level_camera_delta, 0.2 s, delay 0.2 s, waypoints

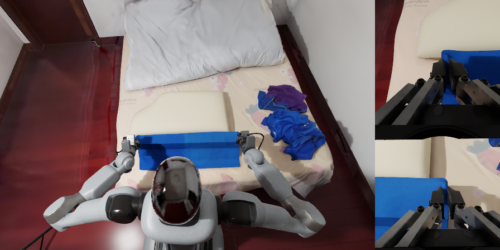R 331 1231 605, -3 64 77, 100 0 3, 9. L -349 1232 583, -2 64 77, 100 -1 3, 9. Camera 1379, -1 87 48, 100 1 0

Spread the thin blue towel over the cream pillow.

R494496510500499501491 L494495511500499501491
